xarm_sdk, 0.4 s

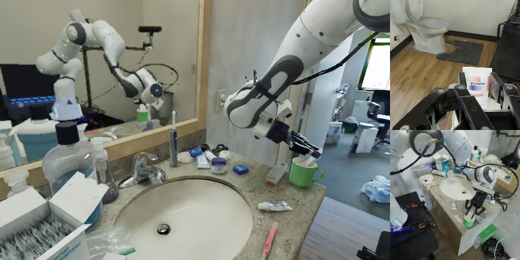R 408 -285 129, -84 -40 -36, -42 91 -3, 36. Camera 239 441 409, 68 -65 -33, -68 -73 4
arm.set_servo_cartesian([408.1, -285.0, 129.4, -175.4, -68.9, -159.5])
arm.set_gripper_position(347)

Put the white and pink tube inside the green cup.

arm.set_servo_cartesian([417.8, -276.9, 99.7, -180.6, -67.2, -155.1])
arm.set_gripper_position(4)
